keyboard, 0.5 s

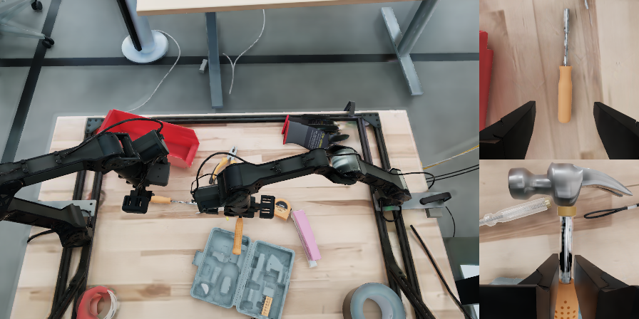R 14 986 321, 5 100 3, 99 -4 -9, 9. L -229 916 375, 19 98 6, -10 8 -99, 47. Camera 1052, 1 89 45, 100 -1 0

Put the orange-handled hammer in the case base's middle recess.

R> d44 f3 s115 i2 e8 l4 x9
